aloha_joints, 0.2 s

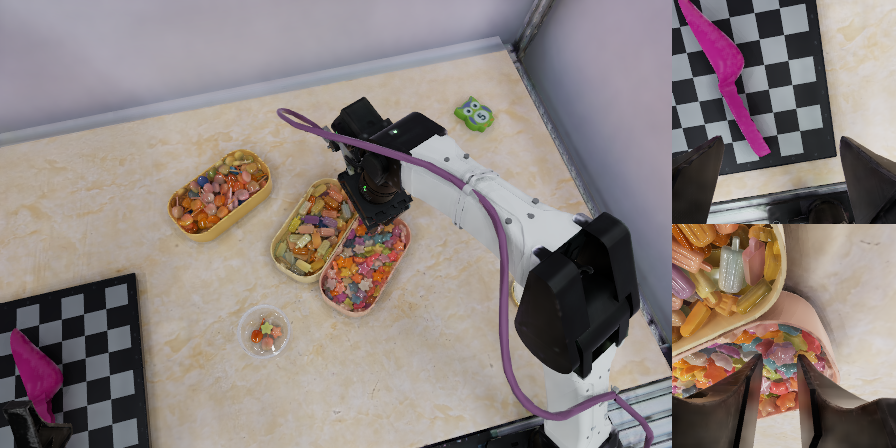R joints 22 125 106 -60 2 6, 406 -144 55, 17 5 -98, 27 -96 0, 25. L joints 25 51 59 -64 21 27, 200 349 197, 62 -11 -78, -16 -99 1, 85. Camera 152 0 740, 36 -10 -93, -24 -97 1
[0.435, 0.894, 1.026, -1.108, 0.365, 0.477, 0.99, 0.378, 2.187, 1.853, -1.049, 0.030, 0.097, 0.29]

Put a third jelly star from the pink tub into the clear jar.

[0.435, 0.894, 1.026, -1.108, 0.365, 0.477, 1.00, 0.378, 2.194, 1.839, -1.027, 0.028, 0.098, 0.30]
